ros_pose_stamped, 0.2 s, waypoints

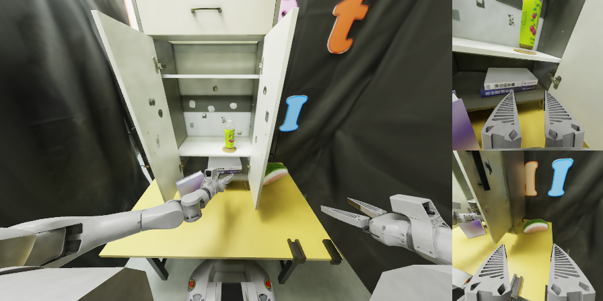R 194 -400 343, 84 22 -49, 25 -97 1, 119. L 475 27 246, 87 -37 -32, -32 -93 18, 78. Base. Camera -114 24 765, 86 0 -51, 0 -100 0
right_pose: {position: {x: 0.1941, y: -0.4001, z: 0.3427}, orientation: {x: -0.856, y: -0.112, z: -0.501, w: 0.062}}
right_gripper: {position: 0.1188}
left_pose: {position: {x: 0.4753, y: 0.0265, z: 0.2457}, orientation: {x: 0.809, y: -0.084, z: 0.556, w: 0.171}}
left_gripper: {position: 0.0775}
base: {forward: 0.0000, left: 0.0000, turn_left: 0.000}

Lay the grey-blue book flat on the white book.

right_pose: {position: {x: 0.1941, y: -0.4000, z: 0.3427}, orientation: {x: -0.856, y: -0.112, z: -0.501, w: 0.061}}
right_gripper: {position: 0.1189}
left_pose: {position: {x: 0.4753, y: 0.0266, z: 0.2457}, orientation: {x: 0.809, y: -0.083, z: 0.556, w: 0.170}}
left_gripper: {position: 0.0789}
base: {forward: -0.0010, left: -0.0012, turn_left: 0.020}
